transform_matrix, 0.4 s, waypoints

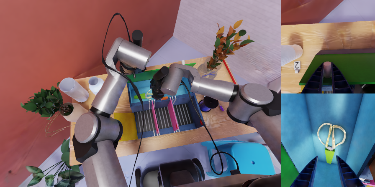R 499 54 135, 24 21 -95, -97 3 -24, 43. L 577 136 274, 33 -1 -95, -3 -100 0, 16. Camera 199 138 895, 37 -2 -93, -19 -98 -5
right matrix: 0.020 -0.971 0.239 0.499 -0.977 0.032 0.212 0.054 -0.213 -0.237 -0.948 0.135; gripper: 0.043
left matrix: 0.945 -0.026 0.326 0.577 -0.026 -1.000 -0.005 0.136 0.326 -0.004 -0.945 0.274; gripper: 0.016

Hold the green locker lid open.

right matrix: 0.015 -0.972 0.234 0.499 -0.977 0.035 0.210 0.053 -0.212 -0.232 -0.949 0.140; gripper: 0.044
left matrix: 0.945 -0.025 0.327 0.577 -0.025 -1.000 -0.004 0.136 0.327 -0.004 -0.945 0.274; gripper: 0.010
